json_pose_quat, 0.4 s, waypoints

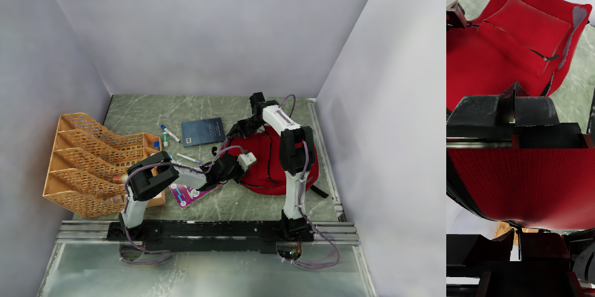R 396 -74 110, 2 59 -81, -85 -41 -32, 9. L 254 -153 56, 45 -81 -39, -88 -48 0, 0. Camera -185 -18 960, 52 -2 -85, 0 -100 3
{"right": {"position": [0.396, -0.074, 0.110], "rotation": [0.276, -0.829, 0.465, 0.145], "gripper": 0.009}, "left": {"position": [0.254, -0.153, 0.056], "rotation": [0.280, 0.716, -0.424, 0.478], "gripper": 0.000}}

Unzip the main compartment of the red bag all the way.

{"right": {"position": [0.385, -0.065, 0.108], "rotation": [0.256, -0.826, 0.487, 0.121], "gripper": 0.000}, "left": {"position": [0.247, -0.142, 0.029], "rotation": [0.261, 0.740, -0.436, 0.440]}}
